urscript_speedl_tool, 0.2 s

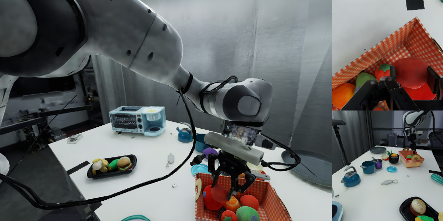R 149 374 333, -32 93 -17, -66 -9 75, 48. Camera 515, -2 29 96, 100 7 0

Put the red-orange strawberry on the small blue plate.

speedl(in_tool([-0.019, 0.022, -0.089, -0.04, -0.04, 0.14]), a=5)
rq_move(234)
